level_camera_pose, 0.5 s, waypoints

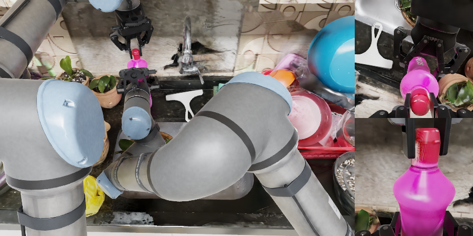R -152 661 729, -10 31 95, 99 0 10, 62. L -151 565 733, 0 100 1, -93 0 -38, 29. Camera 948, -2 78 63, 100 3 0
R462665432490531595599500510062 L462641433500600501407500462029

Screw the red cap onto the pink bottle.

R462665432490531595599500510023 L462641433500600501410500457000
